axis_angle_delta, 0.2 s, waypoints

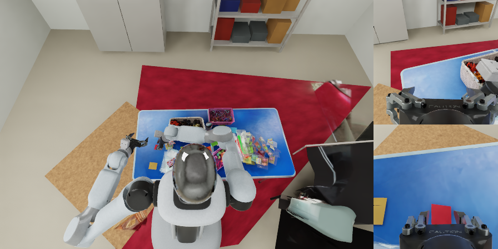R 423 237 27, 3 42 -91, 100 -9 -1, 50. L 417 316 242, 77 -24 -59, -30 -95 -1, 101. Camera -117 35 1432, 46 -2 -89, 0 -100 2

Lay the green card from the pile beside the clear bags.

right position: 0.1 -0.1 0.3; gripper: 5.2
